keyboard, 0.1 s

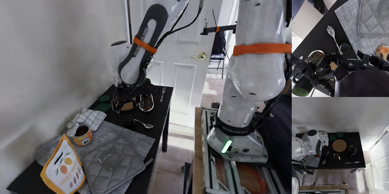R -110 460 573, 0 100 1, -85 0 -52, 76. Camera 547, -2 54 84, 100 3 0

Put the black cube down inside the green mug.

> x1
